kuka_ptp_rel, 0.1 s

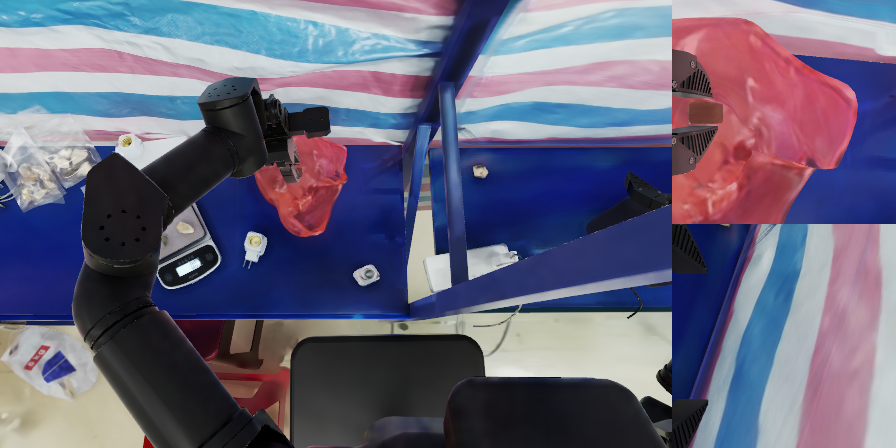R joints 2 -22 -34 -119 10 56 68, 484 -440 158, 75 32 -58, 38 -92 -2, 108. L joints 84 138 58 -78 37 28 -52, 518 249 33, 2 -13 -99, -100 -7 -1, 26. Camera 172 155 951, 23 0 -97, 0 -100 0

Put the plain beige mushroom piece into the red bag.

L: PTP_REL {A1 -2.69, A2 -1.23, A3 -0.45, A4 -2.08, A5 -1.23, A6 0.10, A7 -2.22}
L: GRIP(26.3)
